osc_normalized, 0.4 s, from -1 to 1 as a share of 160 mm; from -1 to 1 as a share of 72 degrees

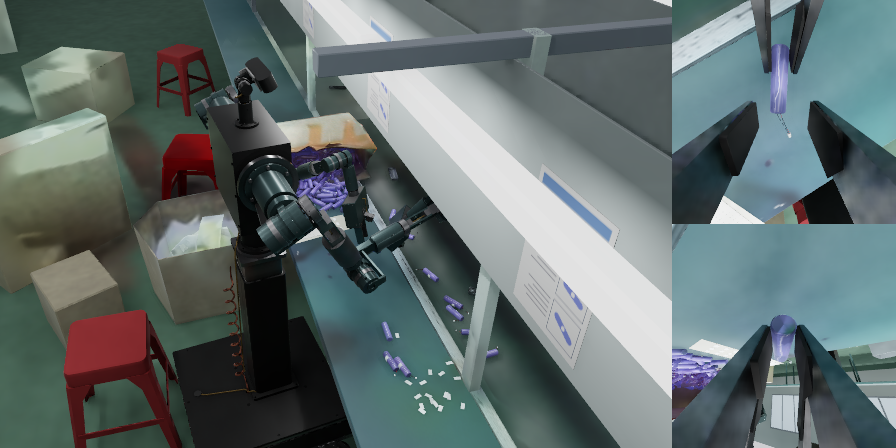R 391 -87 80, -47 35 -81, -60 -80 0, 18. L 347 -51 111, 12 -24 -96, -60 -79 12, 40. Camera -340 -1516 1269, 31 77 -56, 93 -37 0

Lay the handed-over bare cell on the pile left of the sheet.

[0.000, 0.000, 0.000, 0.000, 0.000, 0.000, 1.00, 0.029, -0.026, -0.084, 0.001, 0.002, -0.053, -0.01]
